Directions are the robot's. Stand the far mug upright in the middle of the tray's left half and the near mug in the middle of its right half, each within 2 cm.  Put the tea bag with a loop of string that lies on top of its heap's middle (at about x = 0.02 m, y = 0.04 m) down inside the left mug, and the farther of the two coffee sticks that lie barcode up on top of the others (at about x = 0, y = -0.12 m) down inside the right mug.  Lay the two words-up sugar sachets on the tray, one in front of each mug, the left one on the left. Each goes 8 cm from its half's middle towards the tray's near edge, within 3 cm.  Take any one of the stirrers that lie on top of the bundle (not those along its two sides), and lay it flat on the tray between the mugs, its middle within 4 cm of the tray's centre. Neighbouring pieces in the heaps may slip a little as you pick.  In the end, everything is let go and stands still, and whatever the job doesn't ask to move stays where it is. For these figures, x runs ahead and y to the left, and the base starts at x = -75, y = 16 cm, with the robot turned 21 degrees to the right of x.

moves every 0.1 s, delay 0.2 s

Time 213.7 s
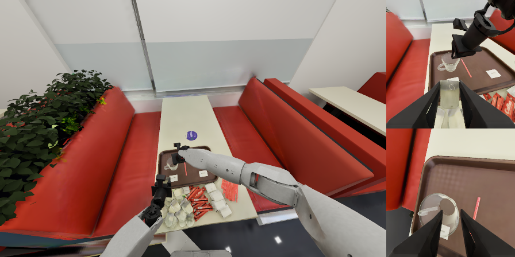C543 R468689369463588530590525537036e576615295 L461674334504541591600501495038e405632192 E500544

R524478504 L504496533501501499490
R535491502500502499500 L504496525e513508516
R541498501 L502497517e511506510
R543501501500503499500 L502498508
R543503499499503499500 L502500502
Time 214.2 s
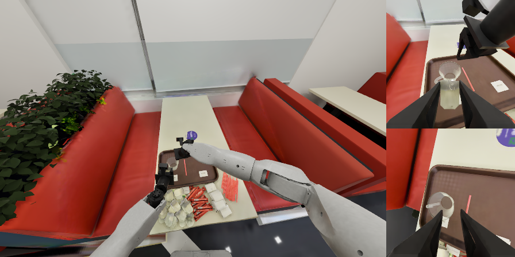C543 R475679371463588531590525536036e585613295 L462674347506540592600500494038e409636201 E500544

R541502499499503500500
R540501500
R541501500500502499500
R541500500500503499500
R540500499
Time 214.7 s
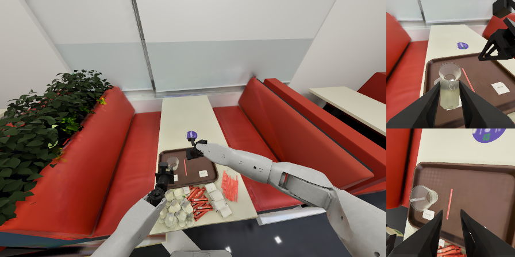C543 R494679371465588532591525532036e600612292 L462674348505540592600499494038e411637202 E500544

R540500499499502500500
R541501500499503500500
R541500500
R540500499500502499500
R540500499500502499500
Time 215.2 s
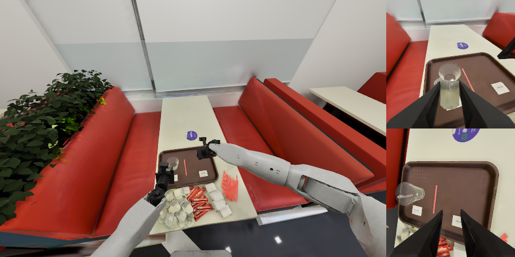C543 R511679372466588534593525528036e613609288 L462674348506540592600499494038e411637202 E500544

R540500499500502500500
R541500499499503500500
R542501499499503499500
R541501499
R539500498500502499500
